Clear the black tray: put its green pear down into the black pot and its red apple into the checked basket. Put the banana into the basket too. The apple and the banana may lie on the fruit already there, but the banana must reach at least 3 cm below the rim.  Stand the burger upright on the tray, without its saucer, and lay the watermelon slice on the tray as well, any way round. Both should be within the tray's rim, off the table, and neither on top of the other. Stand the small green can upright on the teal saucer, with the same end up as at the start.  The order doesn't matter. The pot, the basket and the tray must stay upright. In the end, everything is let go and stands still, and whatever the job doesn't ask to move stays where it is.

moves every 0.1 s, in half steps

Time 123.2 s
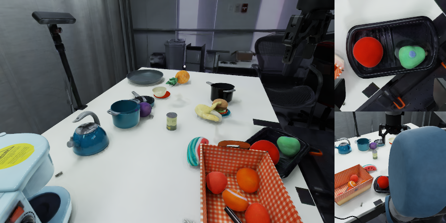C530 R584531365500600499587500550085

R497524495500512500500
R492546488500524500500
R483594477500548500500
R478634468500566500500
R473670458500584500500
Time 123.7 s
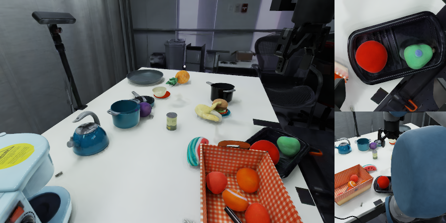C530 R582540363500600500594500535085

R470694453498596499500
R468708448498602499500
R468714446498606499500
R471698448498598499500
R477678451498588499500
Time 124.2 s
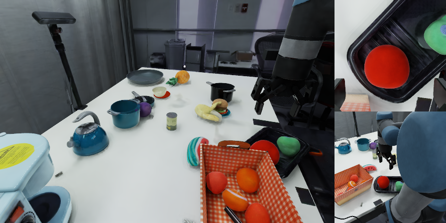C530 R576569356499600500599501484085

R484638460500568497500
R489604470500550497500
R496568478500532497500
R499542486500518500500
R502524491500510500500
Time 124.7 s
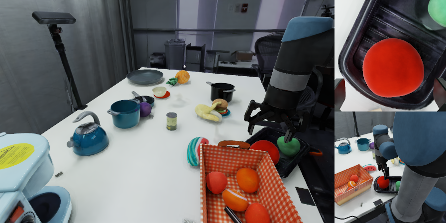C530 R574583352500600500591500459085

R504514493
R504510495
R504508495
R504506495
R503504497
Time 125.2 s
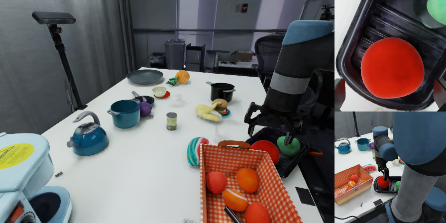C530 R574585352500600500591500458085

hold
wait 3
R502520501
R503542503
R503566503
R502584504
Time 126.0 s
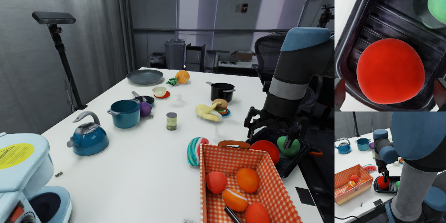C530 R574589352500600500591500458085

R500580503
R500572503
R500554503
R502540501
R500524503
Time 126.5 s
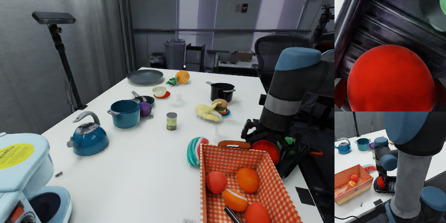C530 R574599352500600500591500458085

R500514503
R500506503
R500500503
R500498503500500500460
R500496503500500500460
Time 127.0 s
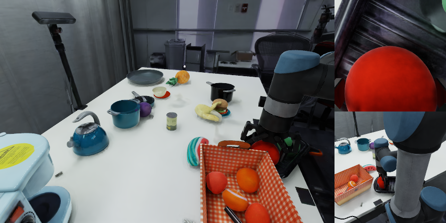C530 R574600352500600500591500458085

R500494503500500500460
R499492502
R499468502500500500460
R499444502500500500460
R499412502500500500460
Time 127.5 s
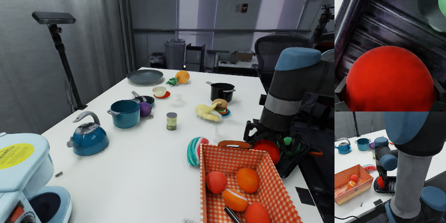C530 R575598352500600500591499458069

R497386503500500500460
R497392503
R497406503
R497434503
R497456503
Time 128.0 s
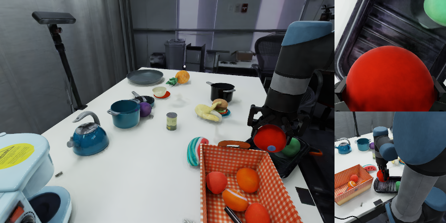C530 R575584352501600499591499458069

R497474503
R497484503
R497490503
R497492503
R497492503
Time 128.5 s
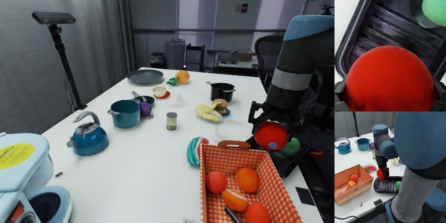C530 R575582352501600499591499458069

R497494503
hold
hold
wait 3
R497480495
R494456492
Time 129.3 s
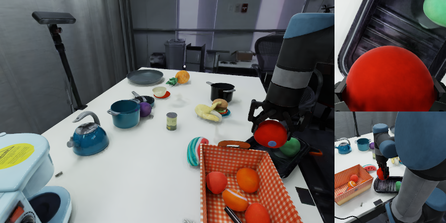C530 R574581352500600500591500458069

R467424471
R442396450500496500490
R410388420500492500490
R386386399500490500490
R366406379500488500490
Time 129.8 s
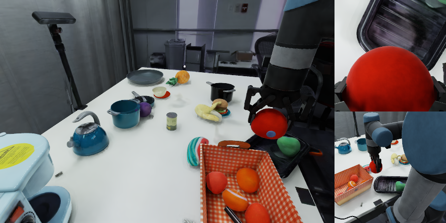C530 R564567344500600500592500460069

R353424368500486500490
R360492374500488500490
R374554383500490500490
R409610413500494500490
R440648441
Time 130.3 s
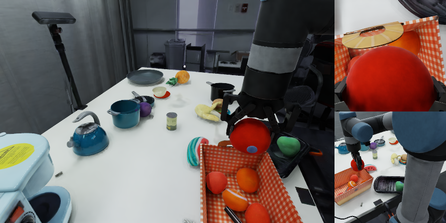C530 R545567328500600500594500465069

R465646464
R486634480
R496606489
R501582493
R502558494
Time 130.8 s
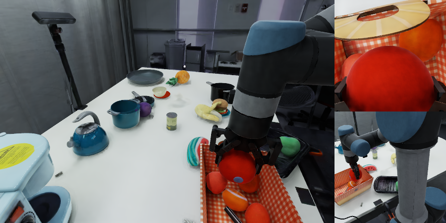C530 R541584325499600500594501466069

R504542495
R505528494500500497516
R505520494500500497516
R507514495500500497516
R507510495500498497516
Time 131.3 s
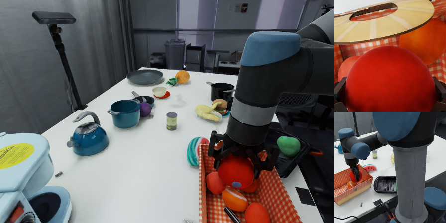C530 R541587325499600500594500465078

R507510495500498497513
R505508497
R505508497
R504506498
R503504500
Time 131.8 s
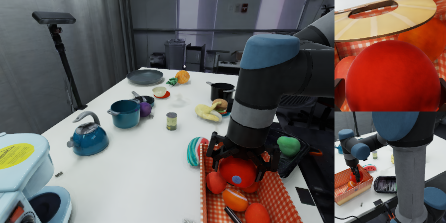C530 R542589324501600500594499466085

R501500498
hold
hold
hold
hold
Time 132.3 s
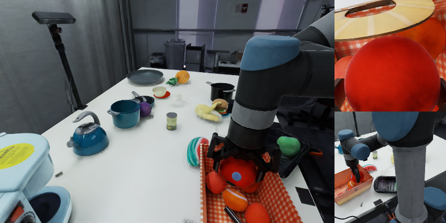C530 R542589324501600500594499466085

hold
hold
hold
hold
hold
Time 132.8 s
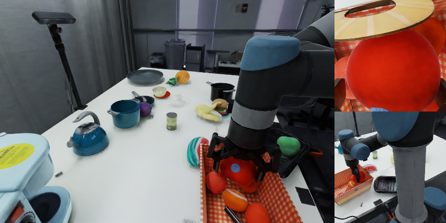C530 R542589324501600500594499466085

hold
hold
hold
hold
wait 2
R500476500
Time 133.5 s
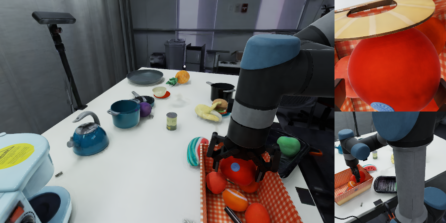C530 R542588324501600500594499466085

R500452500
R501406517
R501368533
R499374581500474500500
R499390623500446500500
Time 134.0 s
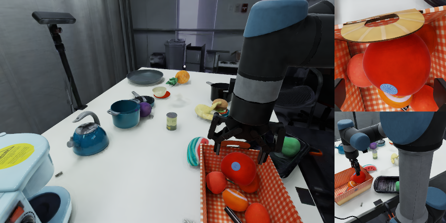C530 R541575328501600500595499469085

R499436666500424500500
R500476696500410500500
R501508713500406500494
R501530723500404500494
R502542727500404500493
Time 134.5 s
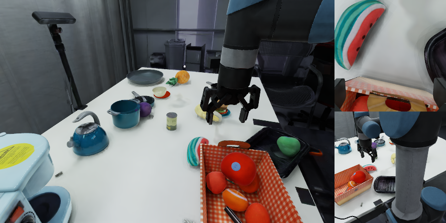C530 R541570356500600500599500514082

R501548728500404500490
R503550730500404500500
R501552731500404500500
R503554730500404500500
R501554728498404499500
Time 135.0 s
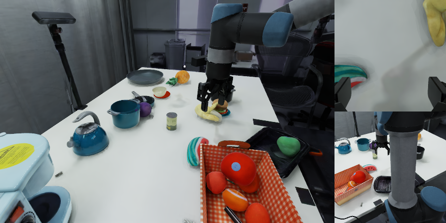C530 R541577390500600500580500560075

R501550707498414499500
R502546684498422499500
R502536642500440500500
R502528605500456500500
R502520568500472500500
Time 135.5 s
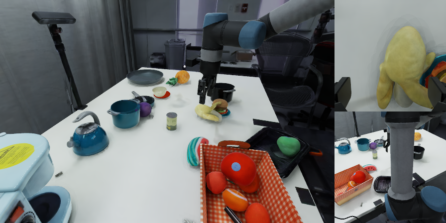C530 R541583416500600500552500585075

R503514539500484500500
R502510523498492499500
R501508511
R500508506
R500508503
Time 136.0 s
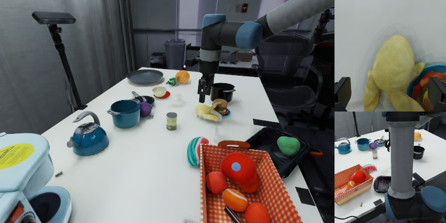C530 R541583419500600500548500588075

R502506501
R503504500
hold
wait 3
R501522498500498500500
R503544497500494500500
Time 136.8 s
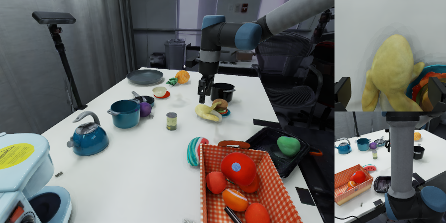C530 R541585419501600500548500588075

R501568498
R501586498
R501582498
R501572498
R501556498
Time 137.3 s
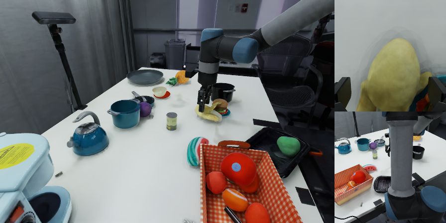C530 R541595419501600500546500589075

R501542498
R501526498500500500492
R501516498500500500492
R501506498500500500487
R501502498500500500487
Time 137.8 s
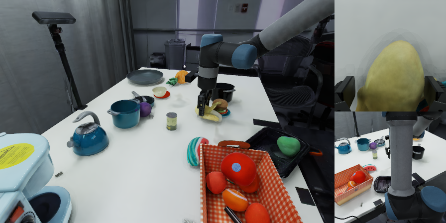C530 R541599419501600500546500589067

R501498498500500500460
R501496498500500500460
R501494498500500500460
R500490500500500500460
R500468500500500500460
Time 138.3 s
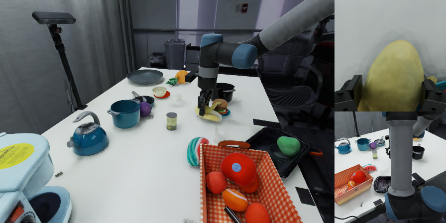C530 R541599419501600499546500589052

R500444500500500500460
R500412500502500501460
R499388502
R499394502
R499408502
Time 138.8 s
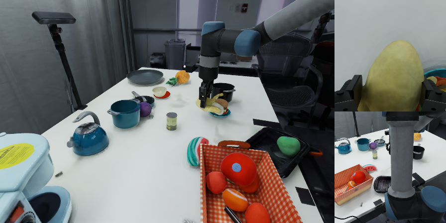C530 R541588419501600499546500589052

R499434502
R499458502
R499474502
R497484503
R497488503
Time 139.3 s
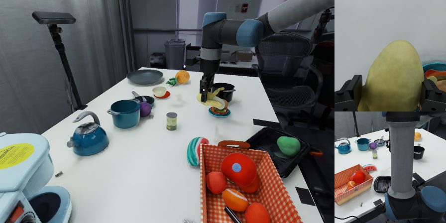C530 R541582419501600499546500589052

R497490503
R497492503
R499494502
hold
hold
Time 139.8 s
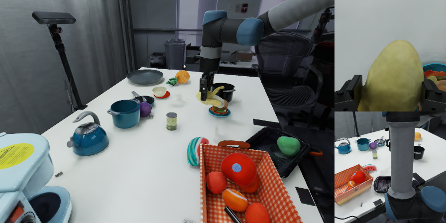C530 R541581419500600500546500589052

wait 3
R501478498
R501454496
R502414467500508500490
R501382440500518500490
R500382389500540500490
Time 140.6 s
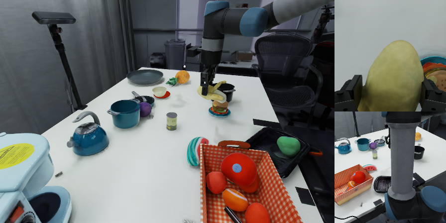C530 R541572416500600500549500587052

R500392347500562500490
R499420311500576500490
R501446287498584499490
R503466276498588499490
R504478269498590499490
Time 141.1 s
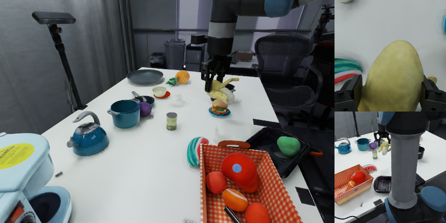C530 R541560389500600500578500563052

R507484266498590499490
R505488264498590499490
R507488263500590500490
R507488263500590500490
R507488263500590500490
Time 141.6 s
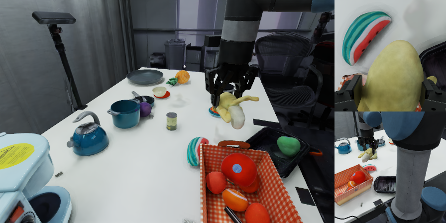C530 R541557354500600500598500520052

R508488264498590499490
R508498264498594499490
R510508265498596499490
R508548285498588499490
R507588305500576500490
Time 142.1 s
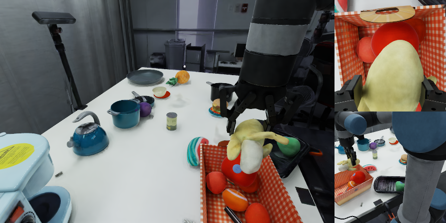C530 R541557320500600500596500472052

R505630354500554500490
R505660396500534500490
R505654439500518497490
R506640466500508497490
R506608481
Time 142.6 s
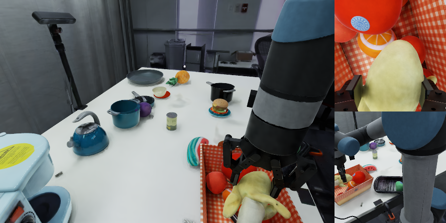C530 R541577305499600500589501455052

R506584490
R505560494
R507544495
R505530497500500497533
R505520497500500497533
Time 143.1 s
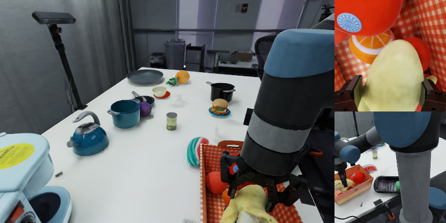C530 R541585305500600500589500454052

R505514497500500500533
R505512497500500500533
R505510497500498500527
R505508497500498497512
R505506497
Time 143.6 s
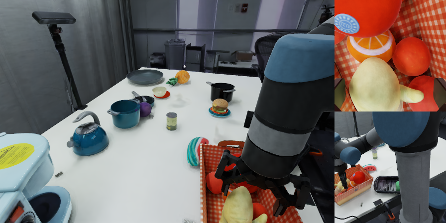C530 R542586305500600500589500454085

R503504497
hold
hold
hold
R497496500
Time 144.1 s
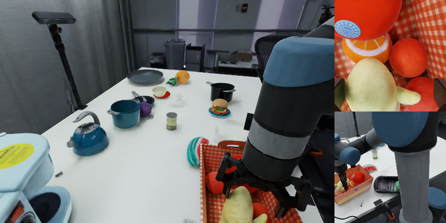C530 R542587304501600500589499455085

R496496502
R497496500
hold
hold
hold
